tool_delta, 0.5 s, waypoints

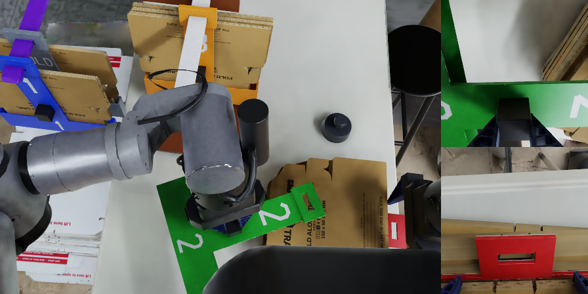R 315 802 146, -10 100 0, -10 -1 -100, 95. L 20 742 139, 11 98 -15, 95 -5 32, 26. Camera 891, 0 93 36, 100 0 0

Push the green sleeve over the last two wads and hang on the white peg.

R500500500500500500501 L505564510508501538483
